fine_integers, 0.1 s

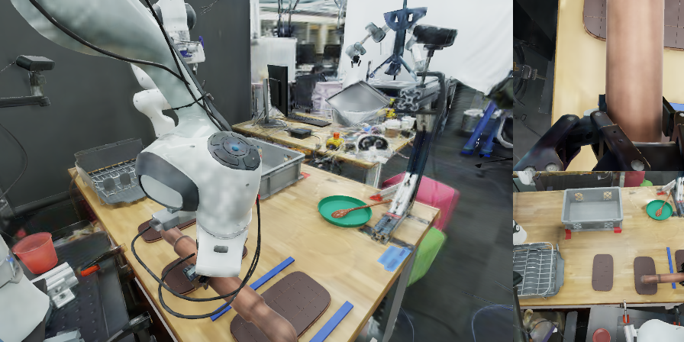R 356 -143 117, -3 35 -94, 98 19 4, 50. Camera 219 -526 546, 51 75 -43, 81 -58 -5
35613,-14267,11748,-18187,-22178,-3772,5002

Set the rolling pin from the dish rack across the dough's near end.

36152,-18889,10250,-18727,-21938,-3120,1014
